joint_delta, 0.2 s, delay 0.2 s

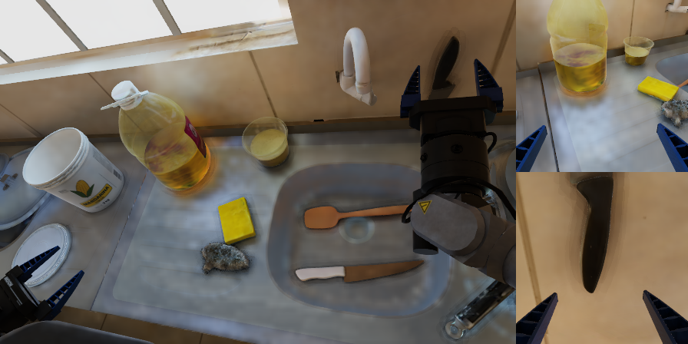R joints -83 -76 99 -98 32 55 -137, 641 -309 372, 100 -3 8, 3 100 -5, 82. L joints 26 22 69 -123 -66 -81 -38, 245 406 306, 89 -39 -25, -40 -92 1, 101. Camera 155 -212 829, 48 36 -80, 19 -93 -30

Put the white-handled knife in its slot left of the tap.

R489466500445482511481503
